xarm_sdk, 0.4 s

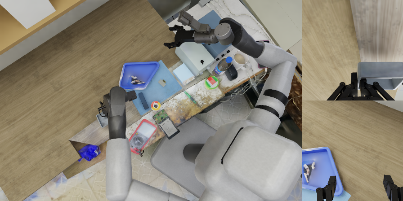R 471 -334 225, 80 21 -57, 25 -97 0, 72. L 554 104 77, 26 25 -93, -86 50 -10, 4. Camera 288 112 1173, 9 -16 -98, -84 -54 1
right.set_servo_cartesian([470.8, -334.2, 225.1, 179.8, -55.2, 14.7])
right.set_gripper_position(848)
left.set_servo_cartesian([554.3, 104.4, 76.8, -173.6, 20.1, -118.2])
left.set_gripper_position(44)

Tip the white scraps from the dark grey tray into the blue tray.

right.set_gripper_position(850)
left.set_servo_cartesian([545.1, 134.7, 53.2, -179.0, 29.3, -120.2])
left.set_gripper_position(0)
